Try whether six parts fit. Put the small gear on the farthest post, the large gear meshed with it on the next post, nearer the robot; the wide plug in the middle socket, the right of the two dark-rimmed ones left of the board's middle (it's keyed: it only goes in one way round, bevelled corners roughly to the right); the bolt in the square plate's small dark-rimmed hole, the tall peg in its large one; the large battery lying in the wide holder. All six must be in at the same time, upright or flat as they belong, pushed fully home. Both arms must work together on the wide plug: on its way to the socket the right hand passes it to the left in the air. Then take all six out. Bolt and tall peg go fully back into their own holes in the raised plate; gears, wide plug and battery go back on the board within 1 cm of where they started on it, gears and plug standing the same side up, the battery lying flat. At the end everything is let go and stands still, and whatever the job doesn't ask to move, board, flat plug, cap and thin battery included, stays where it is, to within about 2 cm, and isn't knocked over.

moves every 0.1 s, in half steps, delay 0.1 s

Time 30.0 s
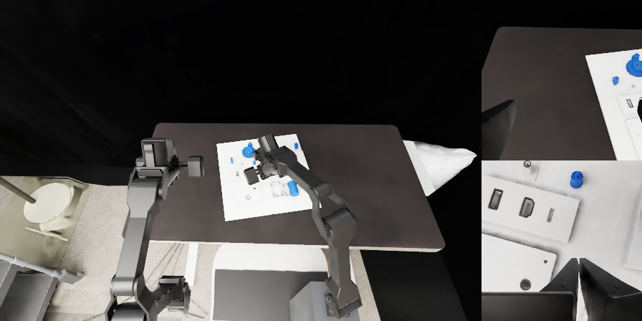C555 R515714391481590539592502540016 L443665369504561579600498497086

R550500530488512496516
R568502540482516494500
R572500544480518494500
R567502543481518493500
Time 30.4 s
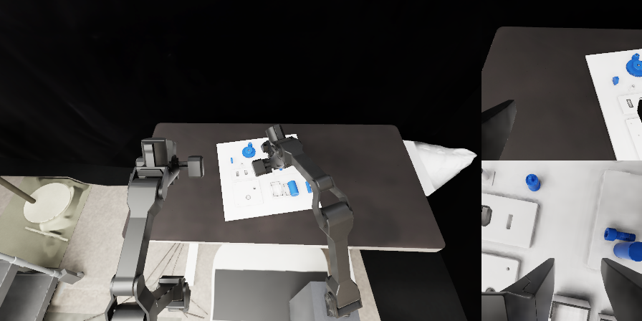C555 R528714399489594531596502529032 L443665369504561579600498497086

R546502528487512494500
R531502516491506496500
R513502509
R505502504
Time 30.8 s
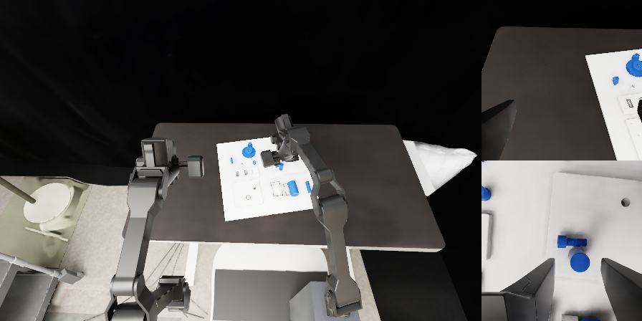C555 R534714403493597525597501524032 L443665369504561579600498497086

hold
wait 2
R499516498
R499528498
R499534498
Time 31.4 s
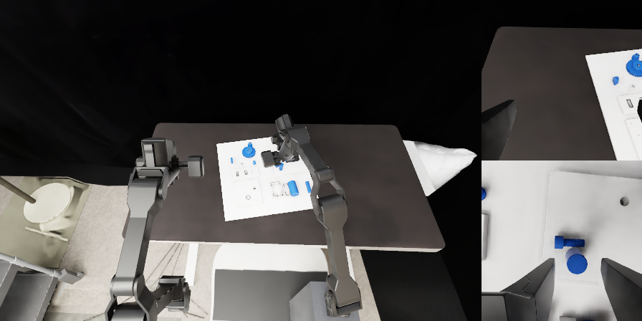C555 R534718403493597525597501524032 L443665369504561579600498497086

R500532500
R500528500
R500522500
R500512500502502499476
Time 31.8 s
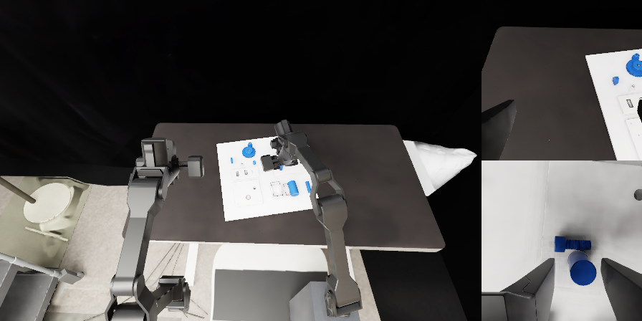C555 R534723403493597525597501524032 L443665369504561579600498497086

R500504500502502499476
R500502500500500500490
hold
hold
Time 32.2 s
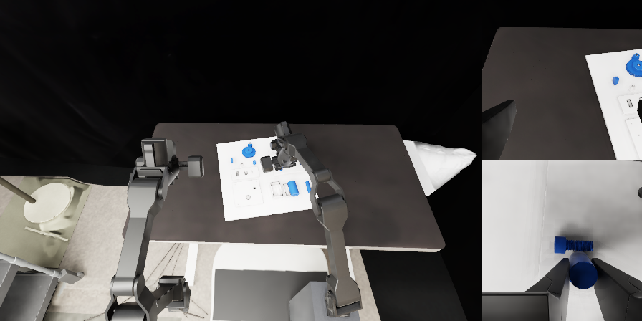C555 R534724403493597525597500524013 L443665369504561579600498497086

hold
R500488500500500500504
R500478500
R496472498
R495468496500496500500
R471476473498490501500
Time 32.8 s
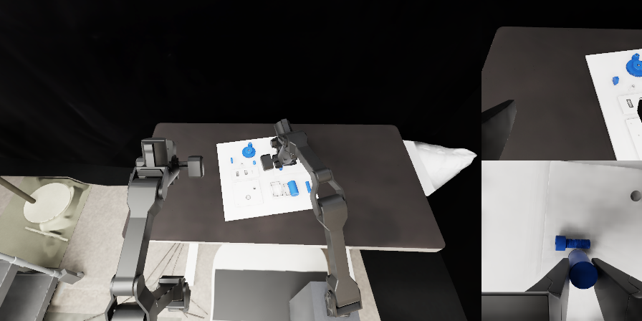C555 R534720403493597525597500524013 L443665369504561579600498497086

R448484450498484501500
R422494428498478501500
R411498419498474501500
R409500415499474503500
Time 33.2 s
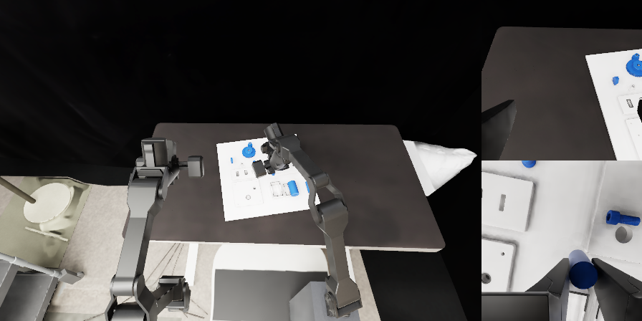C555 R520717390490597523593501538013 L443665369504561579600498497086

R408502413499474503500
R414502419499476503500
R422504424498478501500
R447512448498484501500
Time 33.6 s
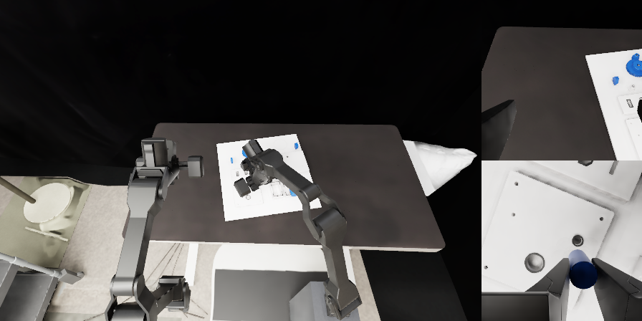C555 R502717374484597520584503553013 L443665369504561579600498497086

R468518471500490500500
R489514490
R498506497
R500500500
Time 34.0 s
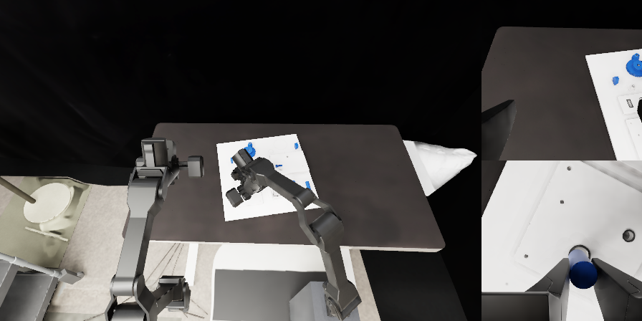C555 R498719370483597519582503557013 L443665369504561579600498497086

hold
hold
hold
R500506500492500495500
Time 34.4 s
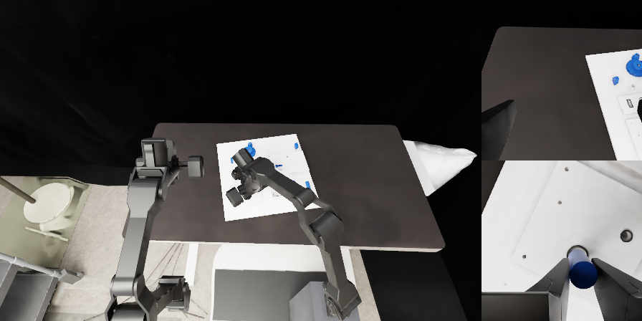C555 R498719370483597519582503557013 L443665369504561579600498497086

R501512502485500488500
R500512500489498490500
R500510500
R498506501
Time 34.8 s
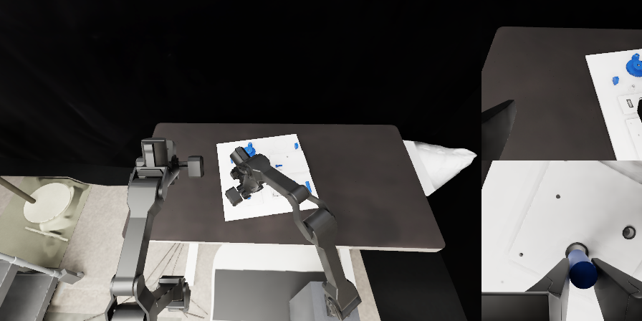C555 R498721371488598513582502557013 L443665369504561579600498497086

R500506500
R499506498
R498506501
R500506500504500502500
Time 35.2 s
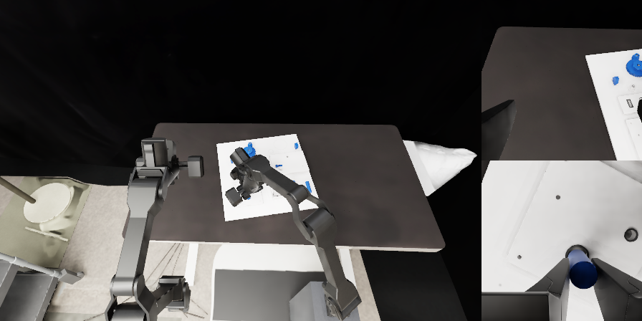C555 R498722371488598513582502557013 L443665369504561579600498497086

R500506500509500506500
R501506497505500504500
hold
R498496501
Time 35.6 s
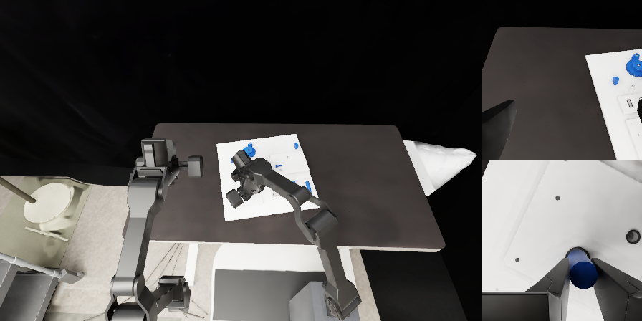C555 R498723371486598516582502557013 L443665369504561579600498497086

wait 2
R500504500
R500504500503500501500
R502506499503500501500
R502508499504500502500
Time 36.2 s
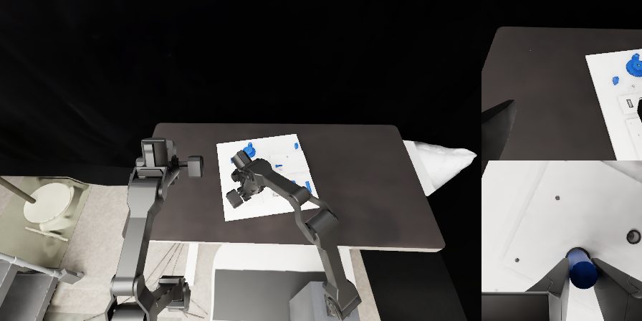C555 R498724370485597518582502557013 L443665369504561579600498497086

R502506499
R502504499
R502502499499502498519
R499502498499500498519
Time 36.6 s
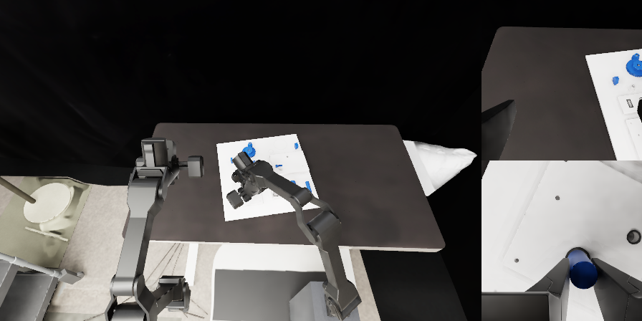C555 R498724370485597519582502557019 L443665369504561579600498497086

R500500500500500500512
hold
hold
hold
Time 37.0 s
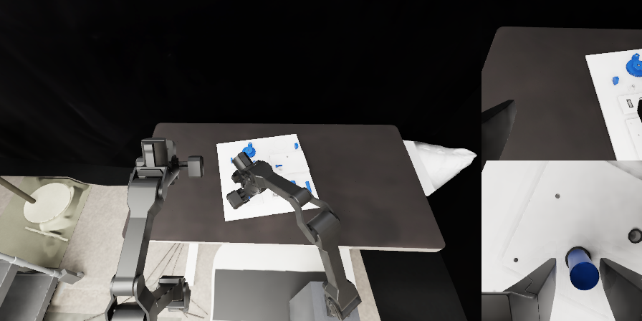C555 R498724370485597519582502557030 L443665369504561579600498497086

hold
R500484500
R499470498
R500462500
R500464500
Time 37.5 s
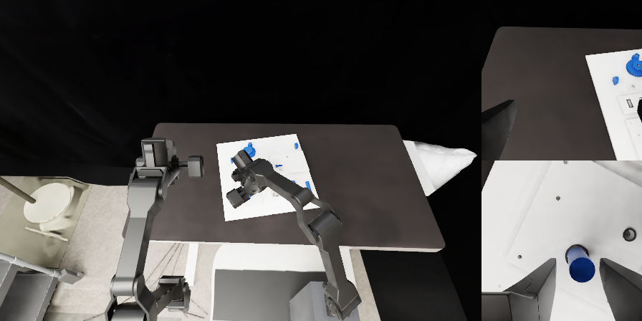C555 R498720370485597519582502557030 L443665369504561579600498497086

R505472511503502501500
R513480525504506502500
R529482550508514505510
R543480570510520505510
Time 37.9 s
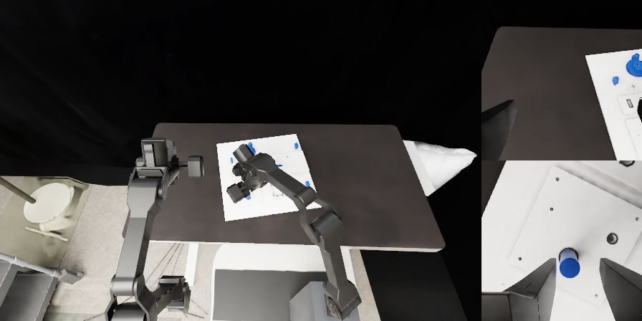C555 R501714375484596522584502554036 L443665369504561579600498497086

R562486584512526504500
R573490594512530504500
R584500594510530505500
R589506590509530504500
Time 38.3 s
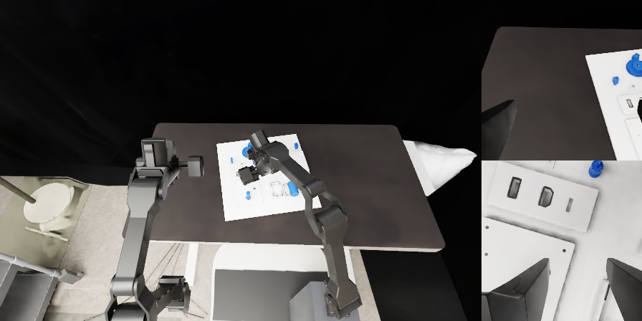C555 R513713390486594532592501539040 L443665369504561579600498497086

R585518576506526501500
R577524563503522501500
R554522542501516502500
R538522526500510500500
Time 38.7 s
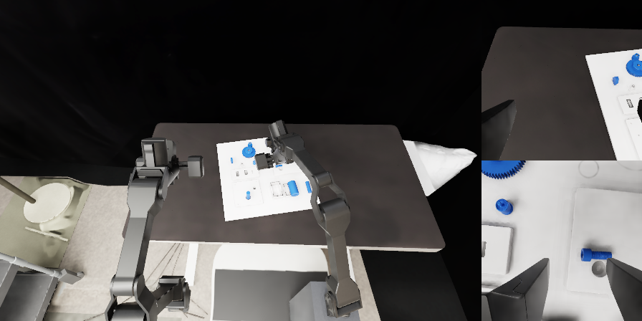C555 R531717405491592537598501521040 L443665369504561579600498497086

R516512511
R505506504
hold
hold
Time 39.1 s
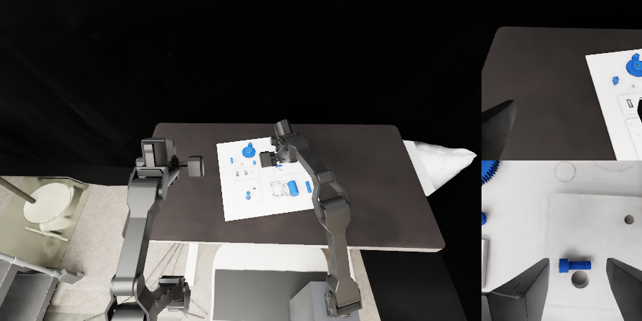C555 R532718407492592537598501519040 L443665369504561579600498497086

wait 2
R499512498
R497520499
R499532498
R499530498498502501500
R500526500
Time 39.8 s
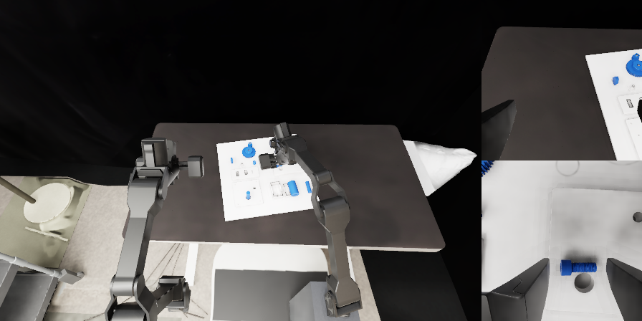C555 R532723406492592537598501519040 L443665369504561579600498497086

R500520500
R498510501500500500478
R500506500499500498478
R500500500500500500491
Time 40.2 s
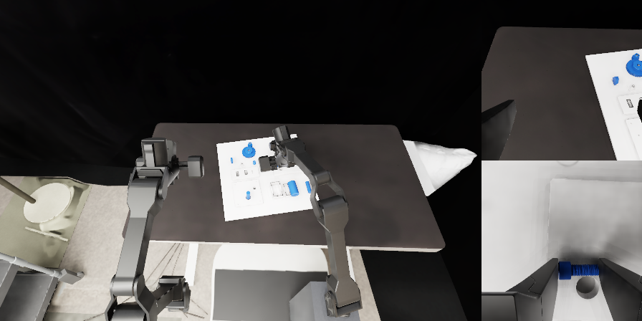C555 R532726406492593537598501519025 L443665369504561579600498497086

R502500499500500500494
R500502500500500500494
R500502500500500500494
R500500500500500500504
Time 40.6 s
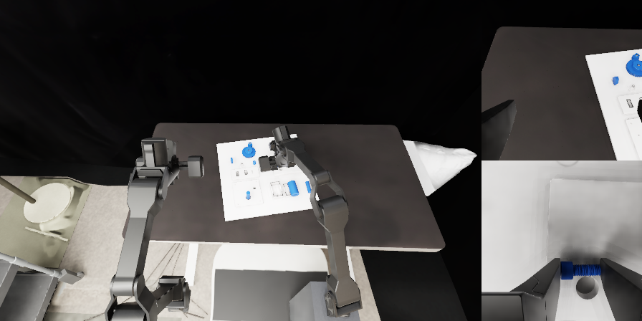C555 R532726406492593537598501519025 L443665369504561579600498497086

R505490497497482499500
R512478497496466498500
R526480496498446497500
R538486493498434497500
R541494493499428498500
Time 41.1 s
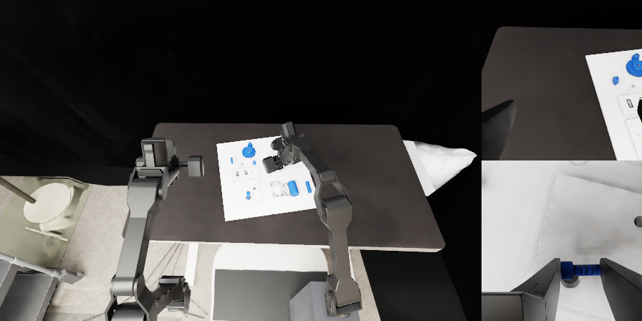C555 R536723406482594530587500550025 L443665369504561579600498497086

R541498493500430500500
R534508493503438501500
R526512493504442502500
R515510498504466502500
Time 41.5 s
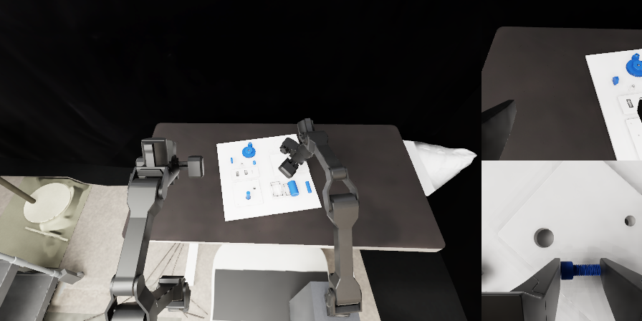C555 R543724405469593520556501583025 L443665369504561579600498497086

R504502500501488502500
hold
hold
hold
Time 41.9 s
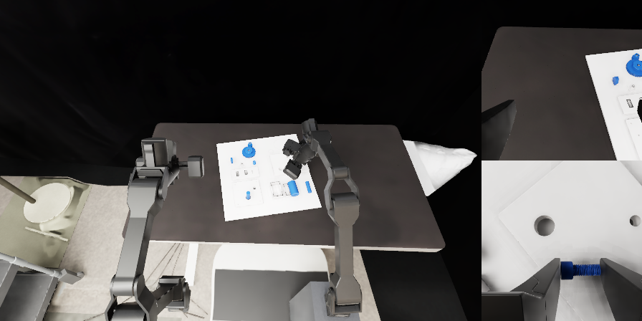C555 R544724405467593518552502585025 L443665369504561579600498497086

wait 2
R500506500
R500512500497498502500
R500514500
R501510502
R500506500
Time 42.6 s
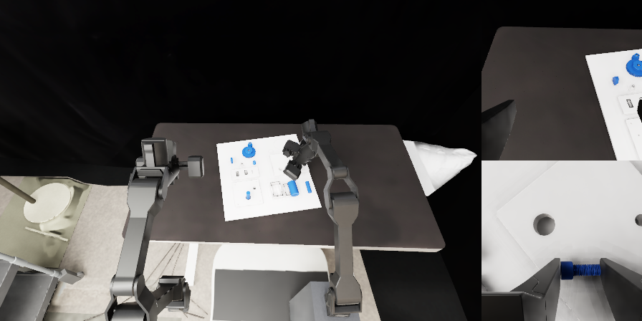C555 R544726405466593517552503586025 L443665369504561579600498497086

hold
R500500500498502501516
R502500499498502501516
R502502499500500500510
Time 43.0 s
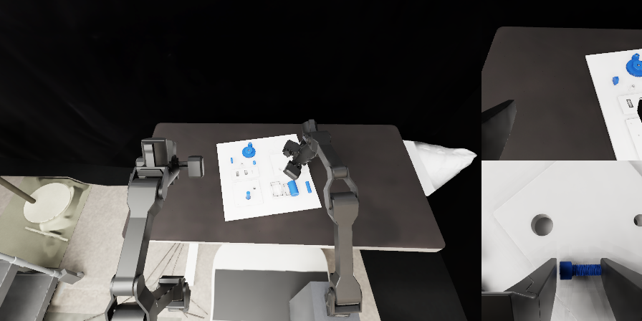C555 R544726405466593517552503586036 L443665369504561579600498497086

hold
hold
hold
R500490500
R500482500
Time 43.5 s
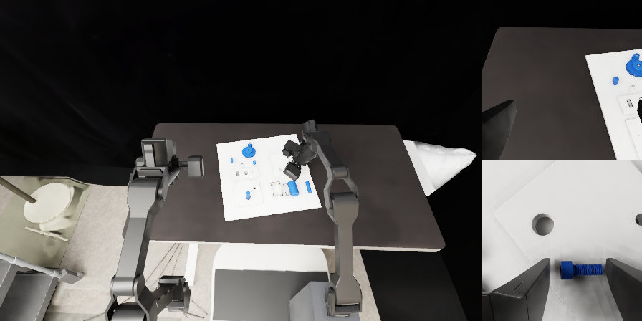C555 R544726405466593517552504585039 L443665369504561579600498497086

R500480500
R501480502
R498482501504492495500
R499484503510484489500
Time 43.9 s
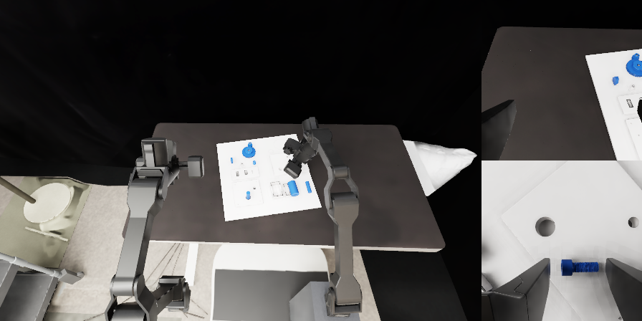C555 R544722405466593517551503586039 L443665369504561579600498497086

R499486503520466476486
R501484502527452467486
R501484502530434453495
R503486501529424444505
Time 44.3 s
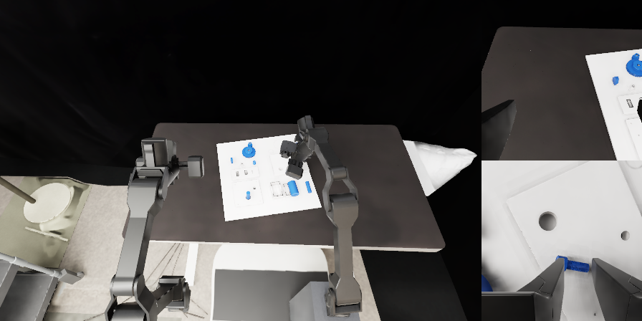C555 R543719405477595522525484595023 L443665369504561579600498497086

R502488499525416437500
R501492497523414434500
R503494498515418434500
R502496499511422434500
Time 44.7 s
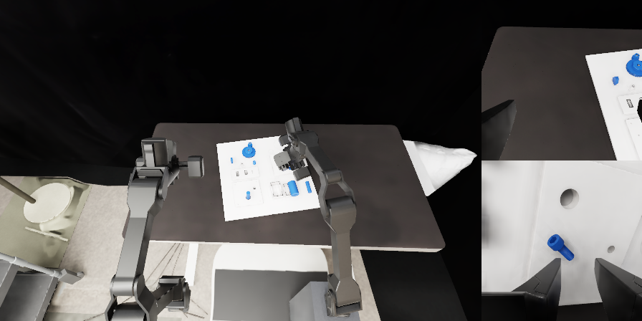C555 R542717404502595532458472586023 L443665369504561579600498497086

R501498494503436441500
R501502494500446448500
R501504494498464466500
R502508496498476478500
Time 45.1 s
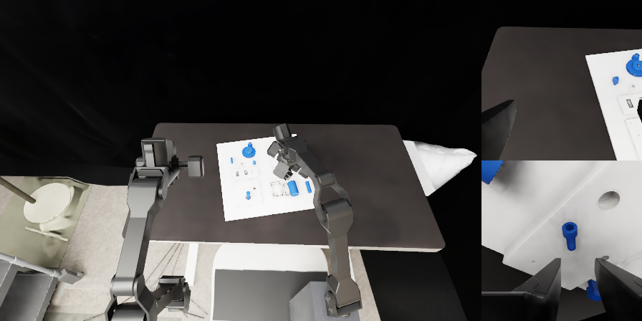C555 R542718403523589539417497555023 L443665369504561579600498497086

R502504499498490489500
hold
hold
hold
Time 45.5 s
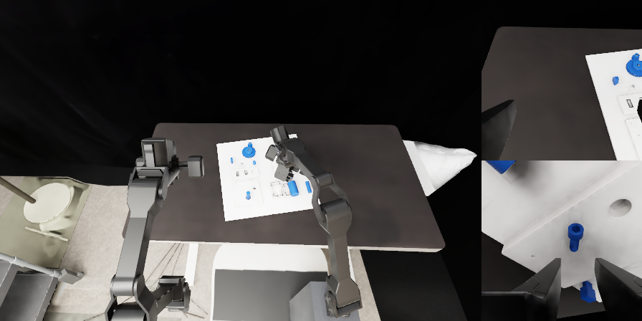C555 R542718403524589539414500552023 L443665369504561579600498497086

hold
R503510501
R503522501
R501530502
R498532501
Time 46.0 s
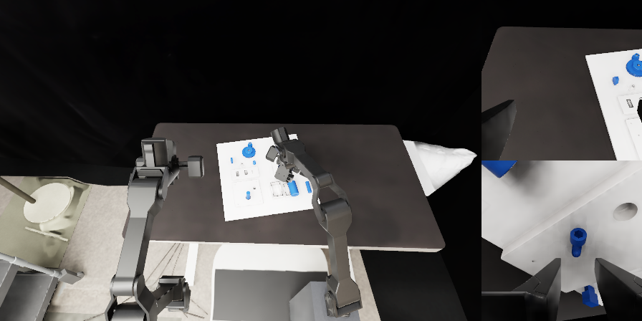C555 R542721403524589539415500552023 L443665369504561579600498497086

R500526500
R500520500
R500510500500502500483
R500504500500502500483
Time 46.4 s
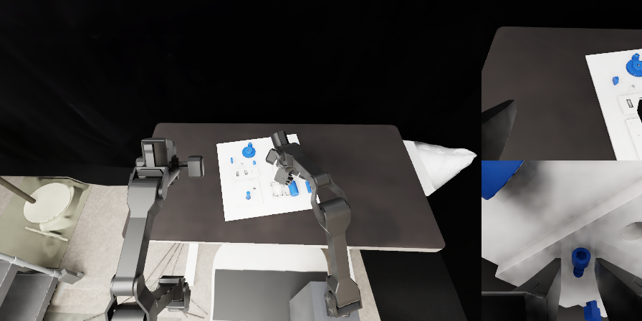C555 R542726403524589539415500552018 L443665369504561579600498497086

R498500501500500500494
hold
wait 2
R500486500
R500468500
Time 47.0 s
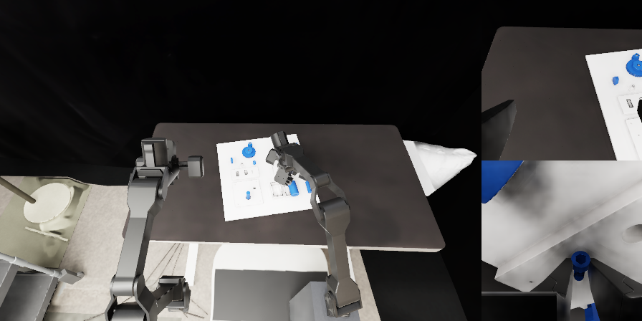C555 R542726403524589539415500553009 L443665369504561579600498497086

R500460500
R500460500
R496478500505504504500
R491494501507508507500
